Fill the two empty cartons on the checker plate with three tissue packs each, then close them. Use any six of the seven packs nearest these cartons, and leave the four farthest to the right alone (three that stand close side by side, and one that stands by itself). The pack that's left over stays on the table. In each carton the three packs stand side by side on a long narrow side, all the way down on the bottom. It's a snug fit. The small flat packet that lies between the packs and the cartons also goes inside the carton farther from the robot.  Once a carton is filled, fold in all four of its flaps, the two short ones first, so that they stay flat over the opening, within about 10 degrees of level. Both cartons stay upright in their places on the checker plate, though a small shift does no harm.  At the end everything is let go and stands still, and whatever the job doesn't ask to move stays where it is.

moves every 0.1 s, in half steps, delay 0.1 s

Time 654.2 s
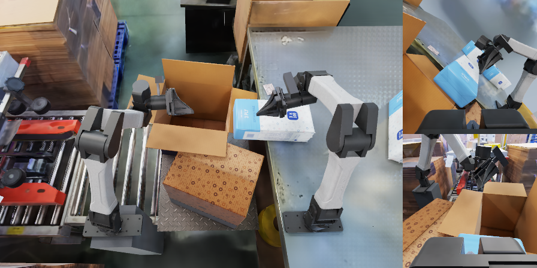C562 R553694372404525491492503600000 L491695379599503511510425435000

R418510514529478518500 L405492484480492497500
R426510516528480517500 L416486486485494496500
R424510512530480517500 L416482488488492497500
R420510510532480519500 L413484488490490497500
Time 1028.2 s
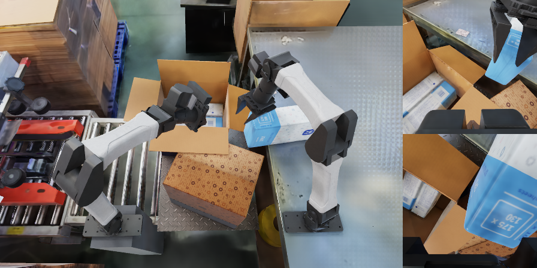C562 R537686366481598496556508417046 L506690363569559542559488420000

R544450519523448533500 L605468496497546470500
R550452517525446533492 L600468489497548470500
R548454514528444534500 L596470485497548470500
R550456513533444533491 L592472483500550470500
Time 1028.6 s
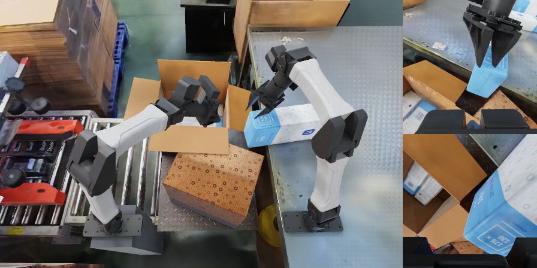C562 R548682369469595497571521432033 L521686363584548523538477410000

R551458511534444532500 L588474481500550470500
R554462512539444531492 L581480478500550470500
R557466512540446530500 L577484476500550470500
R557472512542448529492 L576504478501550472500
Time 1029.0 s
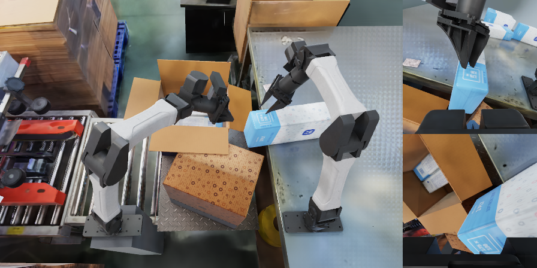C562 R557679370459591500579536450026 L530683362593538505517472406000

R558476511541448527500 L576520478501550472500
R554482509541450524493 L566550485503536480500
R552484509543454523500 L554570492503522488500
R536486508534462519500 L539562498505510494500
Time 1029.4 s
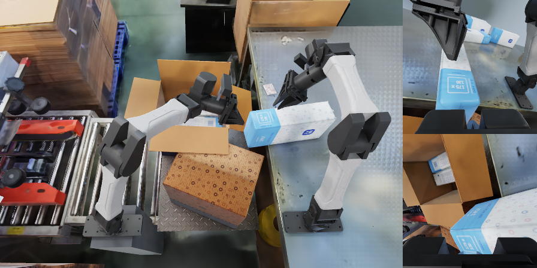C562 R570677372448585506582551475015 L540689359595527486495469405000

R539488508539462518496 L527540502505506494500
R546486511544462519500 L516524501505504496500
R557488512547460519494 L510522500
R565488516552462519500 L508526497
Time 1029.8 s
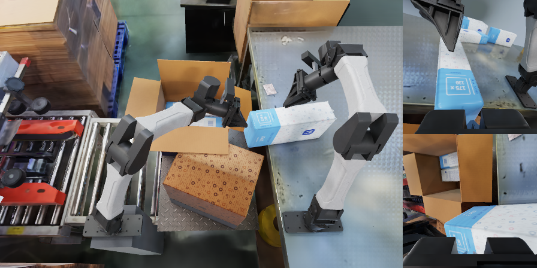C562 R577677372442581510581558492009 L542690360596525485493472404000

R563490517555462516500 L508528497
R558492514556462515500 L508528497
R555492513557462512500 L506528495
R556490515561464511500 L505524496
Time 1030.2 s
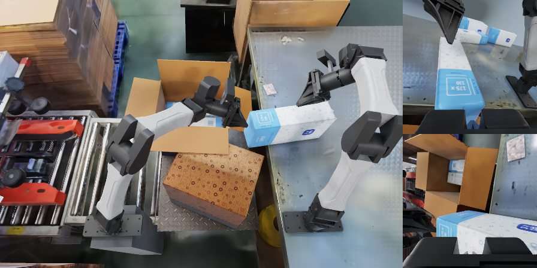C562 R590678373435574518576562518006 L543692360596525485492472404000

R558490517563466510500 L503512498
R558492517563468507500
R559492518564470504500
R557492519565472503500
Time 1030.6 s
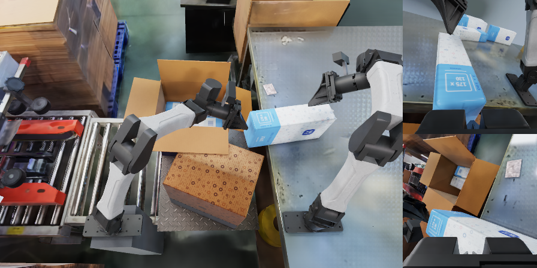C562 R600678374431567526571559538006 L543694359595525484491471405000

R559492518567474502500
R560492520567474499500
R562494518570476497494
R562494518569478495494
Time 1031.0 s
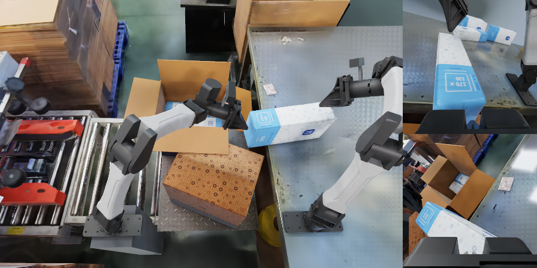C562 R610680374428559536567547558003 L543694359595525484491471405000

R562498513568480494500
R564498514570482492500
R563502510568484491500
R564504509568486491500
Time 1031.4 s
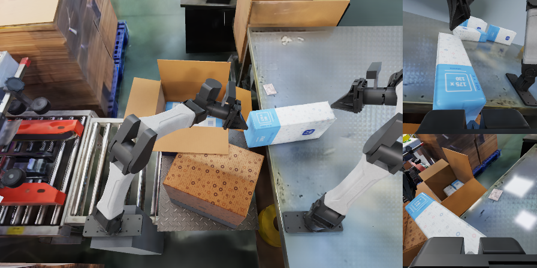C562 R623682373427549547564524573000 L543694359595525484491471405000

R560514507567488489500
R553522507563490490500
R537524509551492491500
R516524515538492494500
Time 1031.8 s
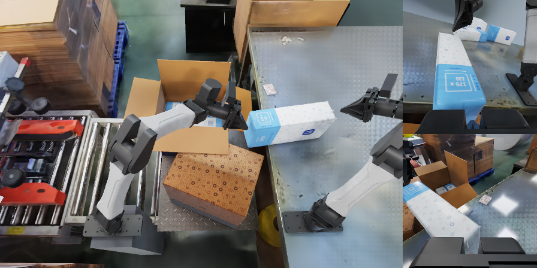C562 R631686371427541555562506578000 L543694359595525484491471405000

R500526520526492498500
R496528521519492498500
R497528522514494499500
R499526526514496499500
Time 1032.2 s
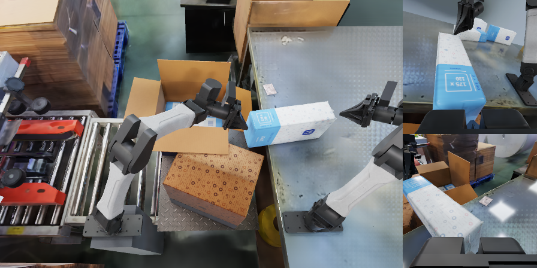C562 R630689370426538555560500580000 L543694359595525484491471405000

R499528526513496500500
R497528525513496500500
R497528525510496500500
R497530525510496500500
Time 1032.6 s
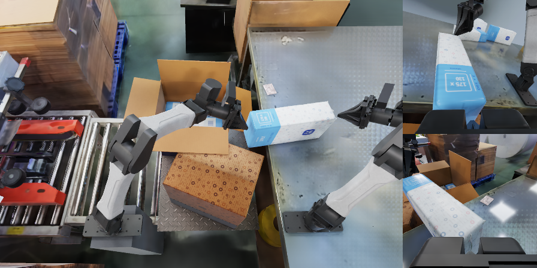C562 R630691369425537555559500581000 L543694359595525484491471405000

R499524526510496500500
R502520526510496500500
R504518525510498500500
R504518525510498500500
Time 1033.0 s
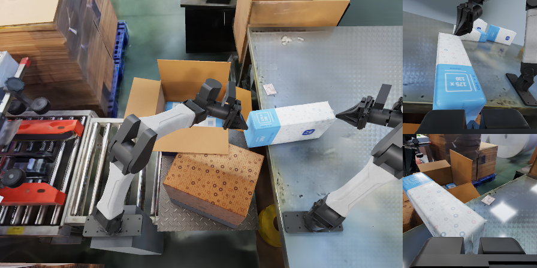C562 R629692370425537554559500581000 L543694359595525484491471405000

R504518525510498500500
R503518523510498500500
R503516520508498501500
R502512513507498502500
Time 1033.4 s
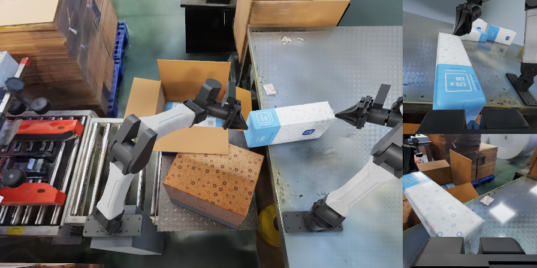C562 R629694371425536555558498581000 L543694359595525484491471405000

R502504509
R501498504
R501494502
R503494500
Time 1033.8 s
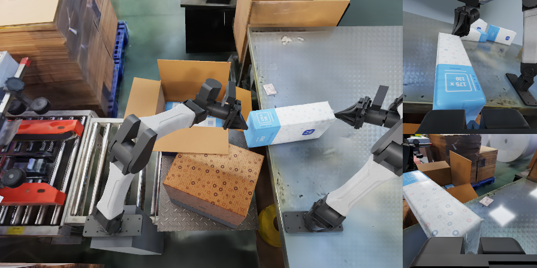C562 R629695373424534555558497582000 L543694359595525484491471405000

R502494499
R503496500
R503496500
R503496500
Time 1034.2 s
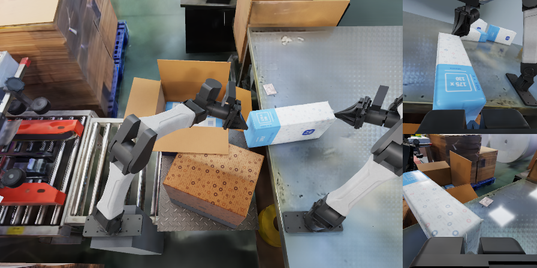C562 R629695373424534555557497582000 L543694359595525484491471405000

R503496500
hold
hold
hold
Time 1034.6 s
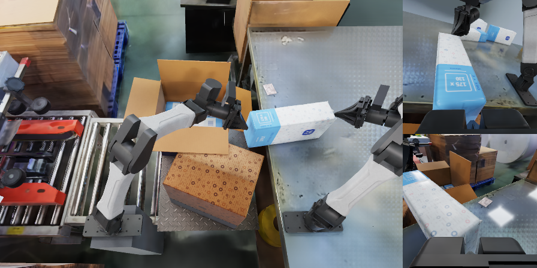C562 R629695373424534555557496582000 L543694359595525484491471405000

hold
R485500494494504502500 L515498504488490501500
R470500490491506504500 L533498507477482503500
R459498486486504508500 L539494508483482500500
R456486485484500509500 L539496508492486499500
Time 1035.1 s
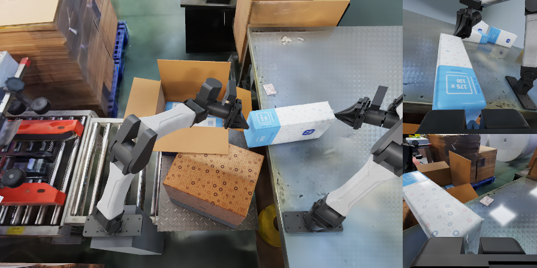C562 R627696372424534555558501581000 L545692360596524485494467406000

R460478487487498510500 L532502506499490498500
R456476481484498512500 L529502508502492496500
R447474480482496513500 L531492511510492493500
R439470479480496517500 L534482515514492492500
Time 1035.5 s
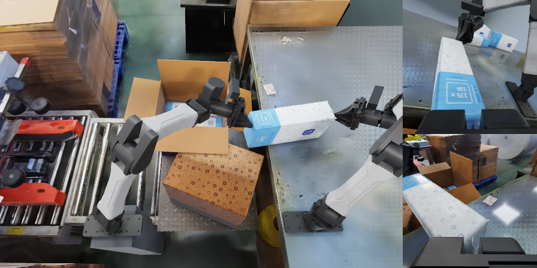C562 R625697372423535554559504581000 L547690359596523487495465406000

R438464492489494516500 L534464525520490487500
R436456506497492512500 L534448535525488483500
R434446515504490509500 L531432544528486481500
R431440525509488506500 L530418550533486477500
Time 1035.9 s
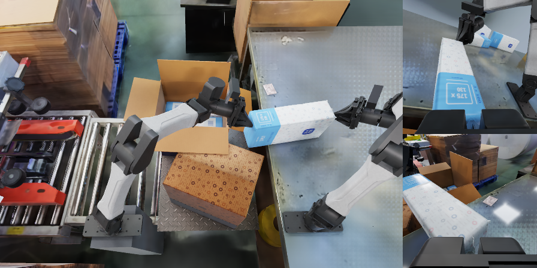C562 R625696374423535554558502582000 L547689361597523488497466406000

R424434520508486507500 L522416549531488479500
R417430513504486509500 L515420544529490478500
R408424494496488515500 L507424530524494482500
R400422478489488518500 L502426516518498484500
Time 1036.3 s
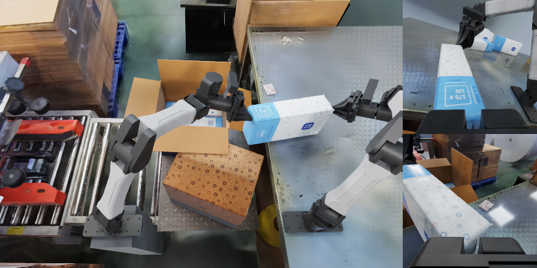C562 R623695379423537552553492584000 L546686366597521492499469405000

R393416465484490522500 L491422504512500486500
R387412460483490523500 L482420493508502487500
R373412455479488529500 L470416483503506490500
R383422455480490530500 L482416476506506488500
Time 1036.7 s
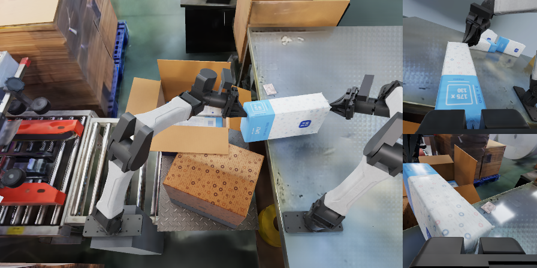C562 R620691379424541550551491586000 L541686369597522494501466406000

R377428450477488533500 L475422467502508489500
R367432443472486536500 L464434459494508492500
R378438445475488537500 L477444460495510494500
R367434437473486538500 L465448461491510494500
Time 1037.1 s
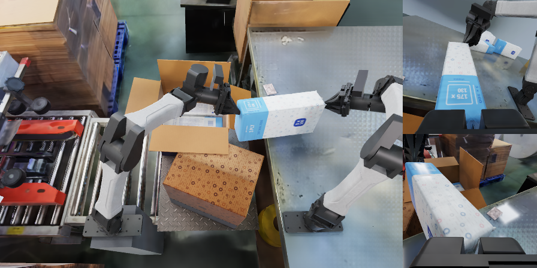C562 R613687378422543546548494588000 L534682369597521492501461408000

R385438441475490537500 L483452465498508494500
R369438436472486539500 L465458461489506496500
R382440441476488538500 L479458463494506495500
R368440435473484541500 L463460461488506497500
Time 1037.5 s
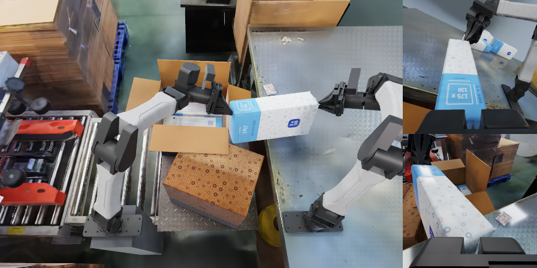C562 R606686377419543541544498590000 L527681367597522490501454411000

R384440440476488538500 L479458466494506495500
R395440444478490537500 L490456467498506494500
R384438440477488540500 L476458465492506496500
R368438435476482541500 L457462460485504496500
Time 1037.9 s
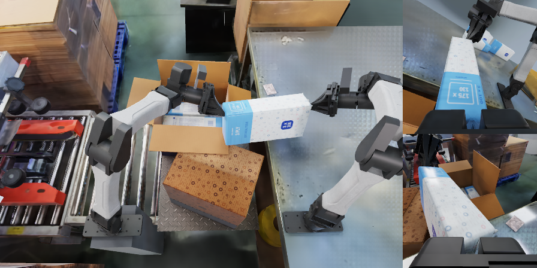C562 R600686375417543535541504591000 L521682367597523489503447415000

R373438438477484540500 L463462461488504497500
R385436441479486539500 L473462465491506494500
R384436440480486540500 L469462463488506494500
R370434438480480540500 L454466452479504496500
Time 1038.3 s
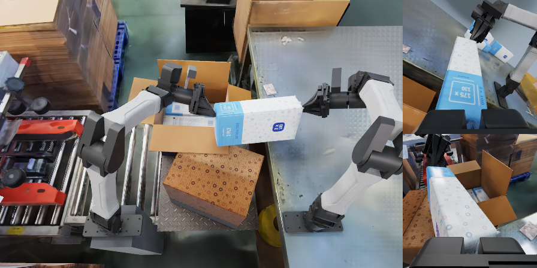C562 R591686372414543528535509593000 L512682366597523490506439421000

R378436442483482540500 L462466453482504496500
R392434447485486539500 L474462462486506495500
R388434445483484540500 L470464460484504495500
R374434443484480542500 L452468453476502495500
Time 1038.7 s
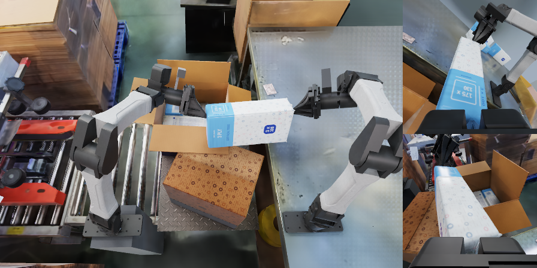C562 R583687370412542520528514595000 L504682365597523491509432428000

R382432447486482541500 L461468455479502496500
R396434449487486540500 L474466459484504495500
R394432453491484542500 L472468456481504492500
R378430452494478542500 L455472447471502492500
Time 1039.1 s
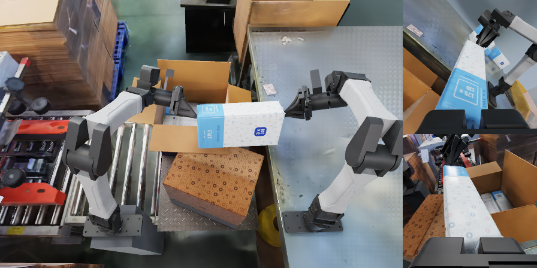C562 R575687367409541512521518596000 L496682365597523494513426434000

R379428453497476542500 L453472448472500493500
R372428454500474543500 L447468453471496492500
R372428454501472544500 L446468448469496489500
R387432457500476543500 L461468445470500487500
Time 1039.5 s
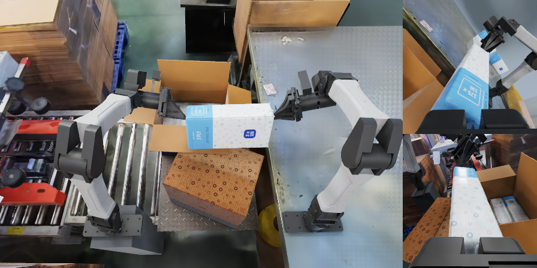C562 R563686363407537501509520598000 L484682363598522501519418446000

R382434457503474543500 L453468445468498487500
R377436460505472544500 L451468445466496485500
R392440467506476541500 L465466441469500486500
R388444462507472542500 L461466442470496483500
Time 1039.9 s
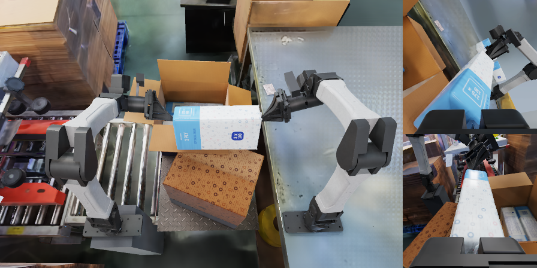C562 R553684360406533492498518598000 L473683363597521508523413457000

R385448461510468543500 L459468443470494483500
R379454459513466543500 L452472441467490480500
R375460461514464542500 L449472446466488478500
R386464469517466540500 L461474445470490477500
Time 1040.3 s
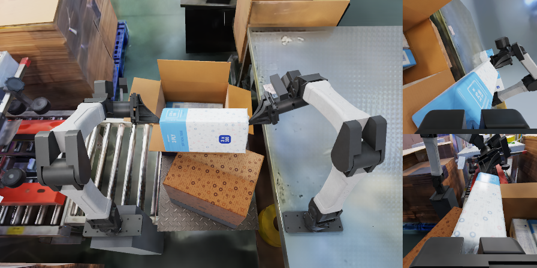C562 R541684356406529481485515598000 L462684361596521519527409469000

R398468475515470536500 L472470443472494476500
R411468482515474534500 L485470444476498475500
R418462487520476533500 L491472449481500474500
R429462499521480531500 L503478455487504477500
